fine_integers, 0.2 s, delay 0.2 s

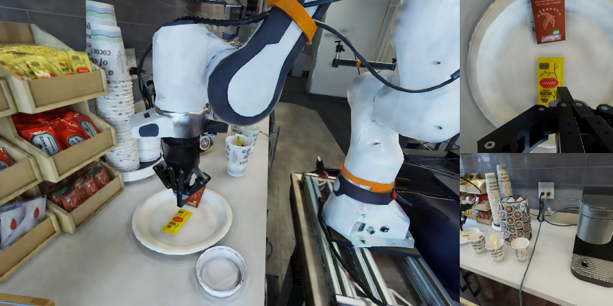R 422 144 63, 0 0 -100, -97 22 0, 0. Camera 282 516 393, 10 -88 -46, -98 -16 9
42151,14399,6276,-19563,24550,23,0

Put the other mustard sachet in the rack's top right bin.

41977,14251,6118,-19552,24547,4,41
